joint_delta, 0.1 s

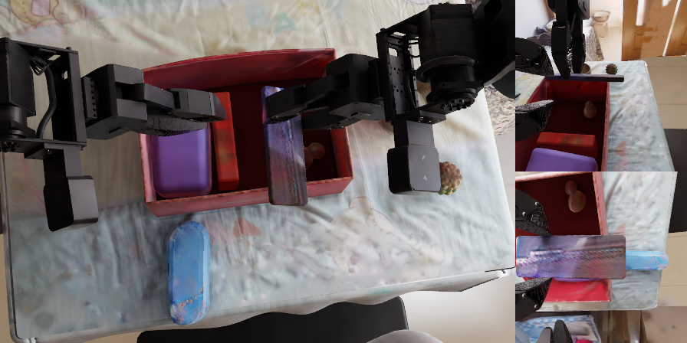R joints -53 -45 57 -96 24 -45 59, 417 -43 200, 4 59 -80, 7 80 59, 55. L joints -53 47 -52 -90 -19 -57 -55, 419 51 254, -2 -70 -71, 1 71 -70, 31. Camera 200 24 1014, 19 -3 -98, -14 -99 0

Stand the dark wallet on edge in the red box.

R490580469648553389412487 L499500500500500499500499
